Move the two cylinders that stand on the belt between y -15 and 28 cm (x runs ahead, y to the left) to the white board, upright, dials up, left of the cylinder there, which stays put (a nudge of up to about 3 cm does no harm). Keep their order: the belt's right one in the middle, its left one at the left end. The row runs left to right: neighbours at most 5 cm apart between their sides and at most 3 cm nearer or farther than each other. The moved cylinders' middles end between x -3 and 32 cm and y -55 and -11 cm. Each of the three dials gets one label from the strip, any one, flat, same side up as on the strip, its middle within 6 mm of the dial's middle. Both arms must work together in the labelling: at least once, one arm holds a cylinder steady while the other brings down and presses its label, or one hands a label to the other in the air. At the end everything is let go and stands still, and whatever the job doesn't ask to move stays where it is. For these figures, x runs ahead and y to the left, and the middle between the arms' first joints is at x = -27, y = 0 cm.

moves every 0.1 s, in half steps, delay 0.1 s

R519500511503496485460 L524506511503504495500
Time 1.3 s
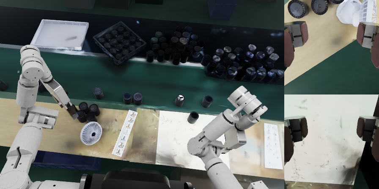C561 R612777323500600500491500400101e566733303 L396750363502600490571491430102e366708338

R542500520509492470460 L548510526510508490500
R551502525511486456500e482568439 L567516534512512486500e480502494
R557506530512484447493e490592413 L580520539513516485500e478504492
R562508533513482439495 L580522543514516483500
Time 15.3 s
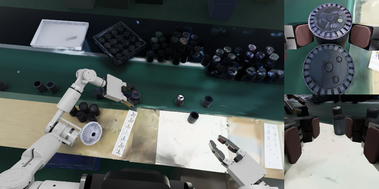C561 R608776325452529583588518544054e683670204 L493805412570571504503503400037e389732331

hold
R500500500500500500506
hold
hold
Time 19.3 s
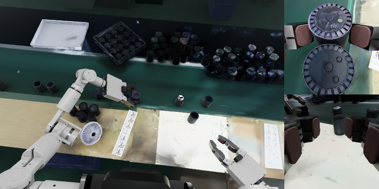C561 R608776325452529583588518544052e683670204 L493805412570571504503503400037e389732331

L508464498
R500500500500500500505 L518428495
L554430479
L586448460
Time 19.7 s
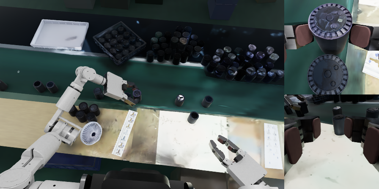C561 R608776325452529583588518544051e683670204 L498794411570571505504503400037e391732331

R500500500500500500506 L610472443501500498490
L616490437
L621500430500498500490
L622498433
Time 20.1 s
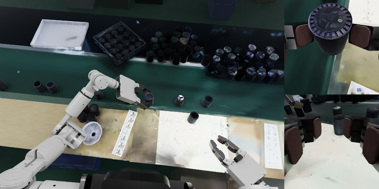C561 R608776325452529583588518544054e683670204 L522790398570571506506503400037e401736328

L623496432
L622498433e549498493
L622496433500498500490e546490497
R500500500500500500506 L616500434
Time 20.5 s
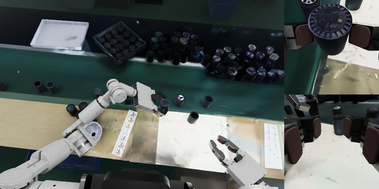C561 R608776325452529583588518544057e683670204 L547790385570571507507502400037e413738324

L604512441
L592522447e542490492
R500500500500500500507 L563538461e518494498
L532552478
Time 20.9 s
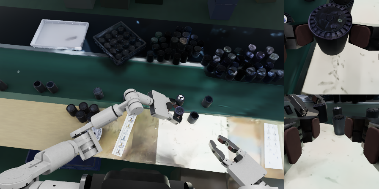C561 R608776325452529583588518544056e683670204 L566794373570571506506503400037e422737322

L512540489
L503526495
L501516498
L500512500e489500505
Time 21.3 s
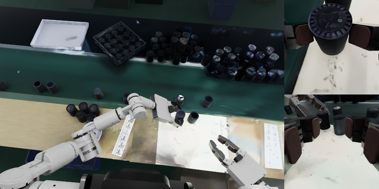C561 R608776325452529583588518544053e683670204 L567801374570571507507503400037e423737321

L500506500e490498508
R500500500500500500505
hold
hold
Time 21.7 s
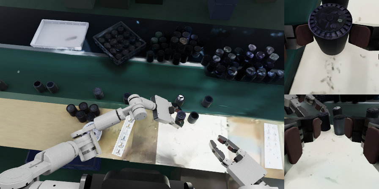C561 R608776325452529583588518544051e683670204 L568802372570571506506502400037e422737322

R500500500500500500506
hold
hold
R500500500500500500505
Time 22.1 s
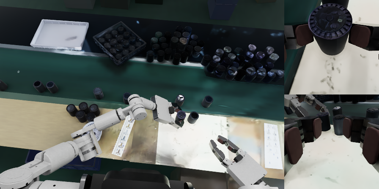C561 R608776325452529583588518544055e683670204 L568802372570571506506502400037e422737322

hold
hold
hold
R500500500500500500505
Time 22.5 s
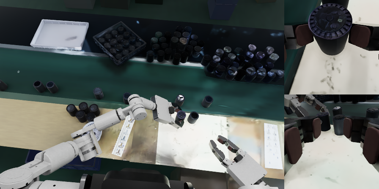C561 R608776325452529583588518544058e683670204 L568802372570571506506502400037e422737322

hold
hold
R500500500500500500507
hold
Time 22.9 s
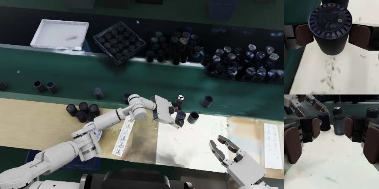C561 R608776325452529583588518544056e683670204 L568802372570571506506502400037e422737322

hold
R500502500500500500505
hold
hold
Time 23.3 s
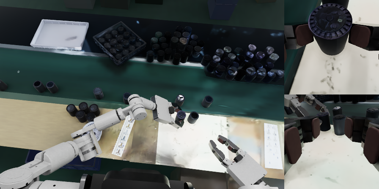C561 R608776325452529583588518544052e683670204 L568802372570571506506502400037e422737322

hold
R500500500500500500505
hold
hold
